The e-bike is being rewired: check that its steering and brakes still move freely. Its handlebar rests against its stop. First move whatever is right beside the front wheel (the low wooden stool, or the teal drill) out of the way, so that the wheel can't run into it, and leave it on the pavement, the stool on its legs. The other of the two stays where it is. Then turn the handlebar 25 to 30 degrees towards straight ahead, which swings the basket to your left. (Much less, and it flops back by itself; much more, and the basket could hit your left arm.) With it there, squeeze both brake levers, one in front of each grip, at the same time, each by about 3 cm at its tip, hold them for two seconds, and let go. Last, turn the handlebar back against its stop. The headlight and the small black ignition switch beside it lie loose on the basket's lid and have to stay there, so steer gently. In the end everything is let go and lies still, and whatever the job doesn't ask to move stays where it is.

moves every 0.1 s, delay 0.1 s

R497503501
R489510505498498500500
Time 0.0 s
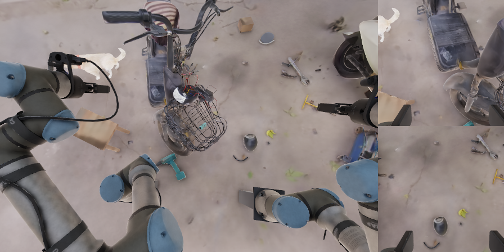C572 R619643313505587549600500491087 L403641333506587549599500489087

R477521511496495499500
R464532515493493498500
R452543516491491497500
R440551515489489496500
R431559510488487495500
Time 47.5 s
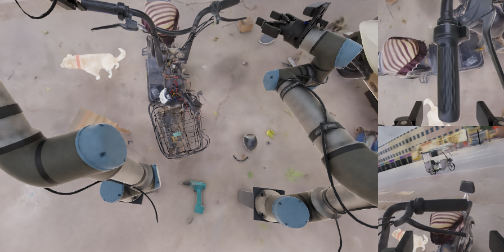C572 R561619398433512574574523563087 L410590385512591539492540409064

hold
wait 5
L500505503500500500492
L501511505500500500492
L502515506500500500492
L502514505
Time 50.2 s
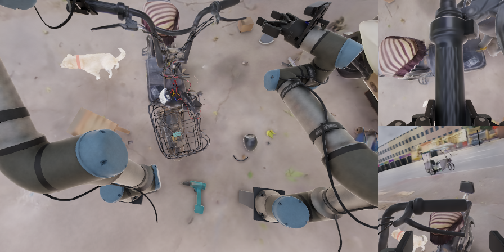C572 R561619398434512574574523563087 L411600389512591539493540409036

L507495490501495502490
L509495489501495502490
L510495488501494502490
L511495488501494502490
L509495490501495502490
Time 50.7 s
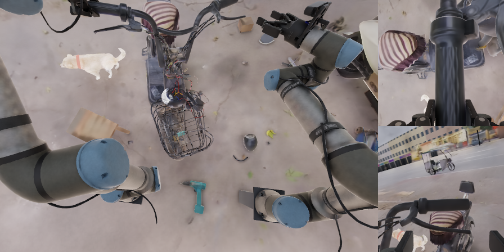C572 R561619398434512574574523563087 L415599385506591540499540409036

L509496491501496502490
L510495490501496502490
L512495488501494502490
L512495488501494502490
L511495490502495502490
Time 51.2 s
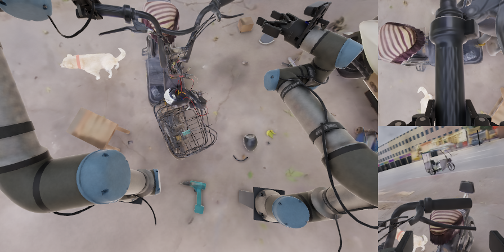C572 R561619398434512574574523563087 L419598380499591541505541409036

L511496491502496502490
L511496491501495502490
L513496490501494502490
L513496490501494502490
L511496492501496502490
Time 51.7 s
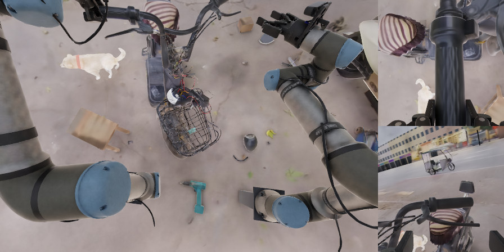C572 R561619398434512574574523563087 L424596375492591542511542410036

L512496492501496502490
L513496491501495502490
L515496490502494502490
L514496491502495501490
L513496492502495502490
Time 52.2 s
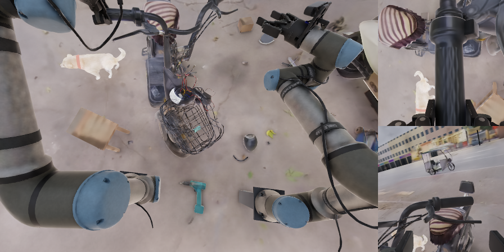C572 R561619398434512574574523563087 L429595371485590542517544412036

L513497492501495502490
L512497493501495502490
L510497495501496501490
L508498496501497501490
L507498497
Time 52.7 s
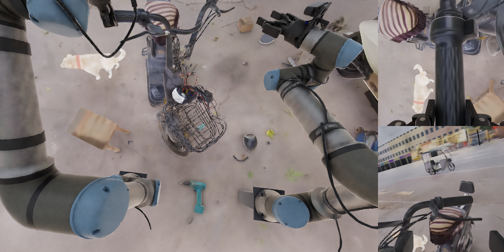C572 R561619398434512574574523563087 L434594368479589541523546414036

L505498498501498500490
L503498500
L502499500
L500499501500500500528
L500499501500500500528
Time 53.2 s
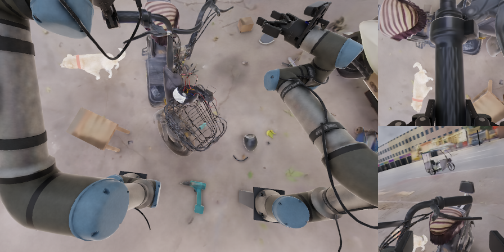C572 R561619398434512574574523563087 L435594367478588541524546415036

L500499501500501500528
L500499500500501500519
L500499500500500500506
hold
hold
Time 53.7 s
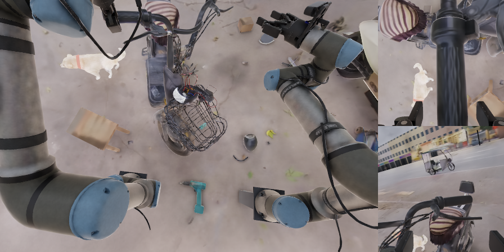C572 R561619398434512574574523563087 L436594367478588541524546415064

hold
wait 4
L503484492500500500505
L506468484500500500505
L498459478500500500514
L488462477500500500509
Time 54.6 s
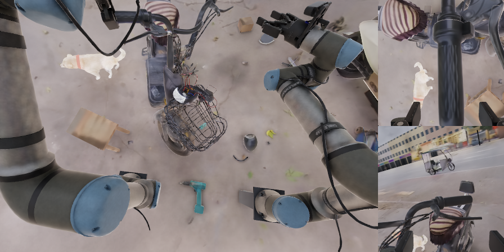C572 R561619398434512574574523563087 L437587364478588541524546415070

L479464476500500500518
L478464475500500500509
L485478485500500500509
L493491494
hold
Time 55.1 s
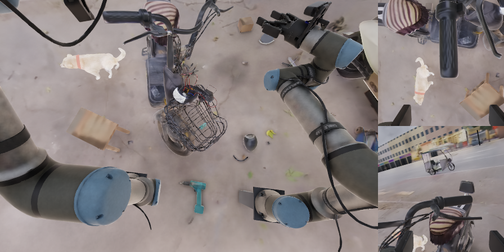C572 R561619398434512574574523563087 L430572354478588541524546415088

hold
hold
hold
hold
hold
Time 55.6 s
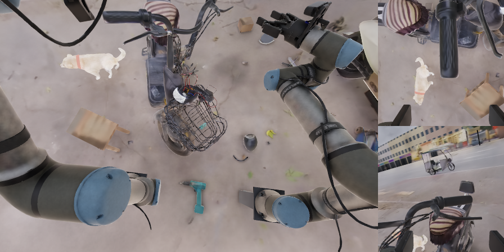C572 R561619398434512574574523563087 L429572354478588541524546414088

hold
hold
hold
hold
hold
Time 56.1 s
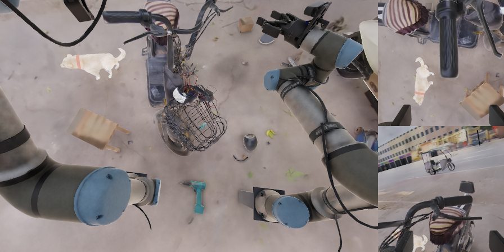C572 R561619398434512574574523563087 L429572354478588541524546415088

hold
hold
hold
hold
hold
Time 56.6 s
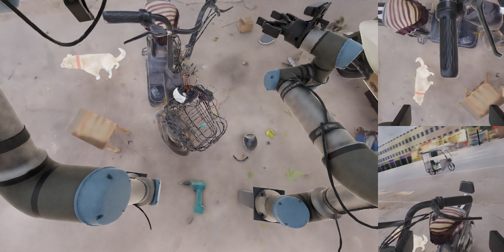C572 R561619398434512574574523563087 L429572354478588541524546415088

done
